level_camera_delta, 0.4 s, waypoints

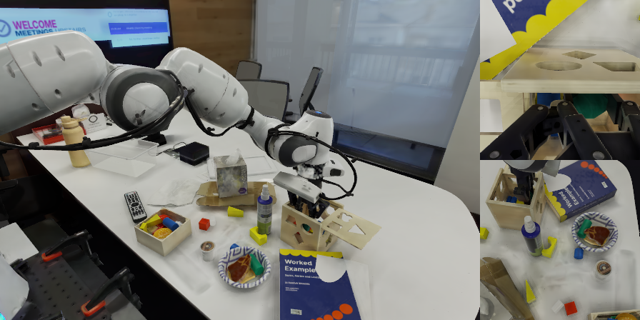R 196 561 712, -2 100 1, -70 -2 71, 38. Camera 669, -1 44 90, 100 1 0

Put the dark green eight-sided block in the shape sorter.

R509506500499502496515
